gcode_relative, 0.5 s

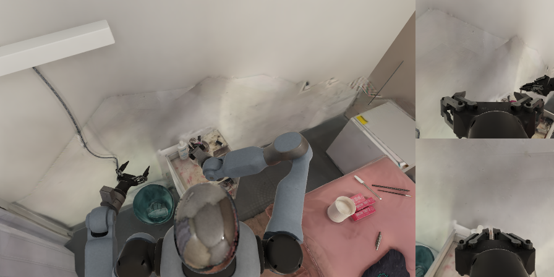R 586 95 313, 76 40 -51, 60 -74 31, 9. L 418 317 427, 92 -28 -27, -28 -96 3, 103. Camera -101 -11 1398, 55 1 -83, -2 -100 -2

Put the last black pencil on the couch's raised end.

T1 G91 G1 X-3.0 Y-5.3 Z16.5 A0.0 B0.0 C0.0 S0.0
